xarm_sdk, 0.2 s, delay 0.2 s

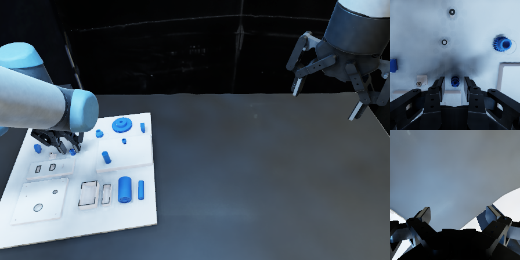R 337 -255 314, 0 1 -100, -67 -74 -1, 85. L 499 305 37, 1 0 -100, 11 -99 0, 30. Camera 22 -30 597, 68 -2 -73, -5 -100 -1
right.set_servo_cartesian([336.8, -255.0, 314.2, -179.5, 0.1, -42.0])
right.set_gripper_position(850)
left.set_servo_cartesian([498.5, 305.2, 36.7, -179.9, -0.3, 6.2])
left.set_gripper_position(297)

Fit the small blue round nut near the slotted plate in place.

right.set_servo_cartesian([336.7, -255.0, 314.0, -179.5, 0.2, -42.0])
left.set_servo_cartesian([497.8, 304.3, 32.9, -179.9, -0.3, 6.2])
left.set_gripper_position(216)
